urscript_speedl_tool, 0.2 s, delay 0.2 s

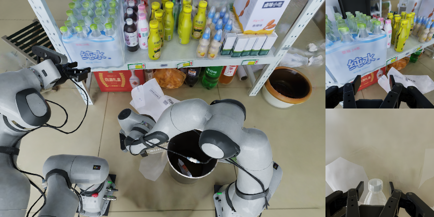R -85 1109 390, 21 96 -16, -22 20 95, 58. L -320 599 566, 40 50 77, 89 -1 -46, 66. Camera 1138, 2 85 52, 100 -2 0

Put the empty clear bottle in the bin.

speedl(in_tool([0.000, 0.000, 0.000, 0.00, 0.00, 0.00]), a=5) # right
rq_move(91) # right
speedl(in_tool([0.000, 0.000, 0.000, 0.00, 0.00, 0.00]), a=5) # left
rq_move(66) # left
